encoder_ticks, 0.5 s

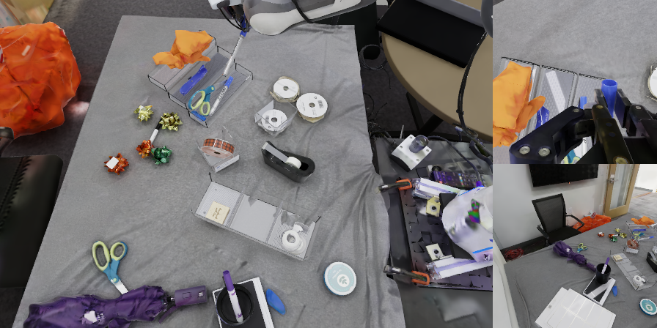R joints -41 36 9 -84 -31 129 -84, 601 -480 243, 1 -39 -92, -91 37 -16, 16. Camera 555 261 852, 3 -45 -89, -100 -6 0
1584,2454,2147,1090,1698,3520,1091,16

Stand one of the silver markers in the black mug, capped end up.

1671,2443,2148,1083,1661,3467,1121,0
